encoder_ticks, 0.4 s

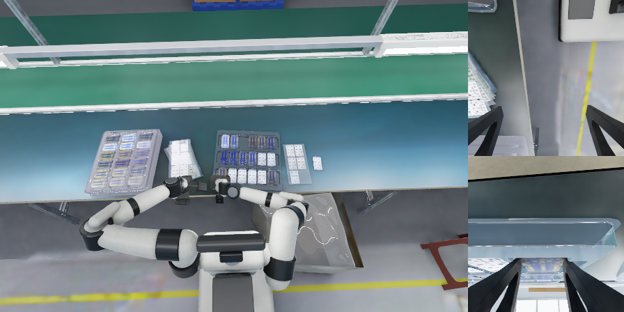R joints -29 23 -69 -106 -97 -8 -76, 433 53 21, 59 -5 -81, 9 100 1, 43. L joints -76 77 -89 -133 6 43 -55, 300 215 153, -1 -2 -100, -100 1 1, 89. Camera -114 -9 1264, 48 -1 -87, -3 -100 -1
1716,2312,1262,844,939,1953,1179,43,1182,2927,1038,531,2113,2541,1423,89

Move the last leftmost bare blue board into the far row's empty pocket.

1690,2331,1270,805,968,1941,1156,39,1182,2927,1038,531,2113,2541,1423,89
